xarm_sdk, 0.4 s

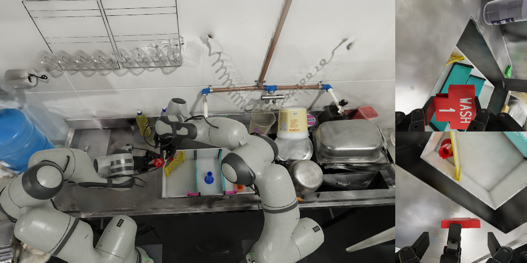R 514 183 120, -28 32 -90, -77 -64 1, 88. L 496 215 65, 39 -67 -63, 41 -49 77, 60. Camera -122 16 1250, 56 -3 -83, -5 -100 0
right.set_servo_cartesian([514.2, 183.0, 119.9, 179.5, 25.3, -50.2])
right.set_gripper_position(844)
left.set_servo_cartesian([496.5, 215.5, 65.4, 129.6, 5.0, 34.1])
left.set_gripper_position(580)

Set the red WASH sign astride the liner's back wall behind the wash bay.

right.set_servo_cartesian([505.7, 190.2, 95.7, 180.0, 25.5, -49.9])
right.set_gripper_position(850)
left.set_servo_cartesian([496.3, 215.3, 65.2, 129.5, 5.0, 34.1])
left.set_gripper_position(195)
